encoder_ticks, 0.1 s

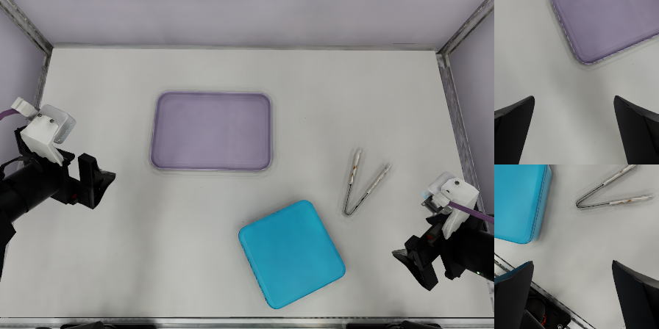R joints -12 56 62 -70 -30 -43, 198 -280 208, 49 41 -77, 64 -77 -1, 86. L joints 12 68 58 -33 29 24, 327 298 209, 73 -35 -59, -43 -91 1, 85. Camera 145 11 760, 32 0 -95, 0 -100 0
1917,2681,2758,1250,1711,1554,86,2186,2820,2711,1670,2377,2316,85

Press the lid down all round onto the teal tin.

done
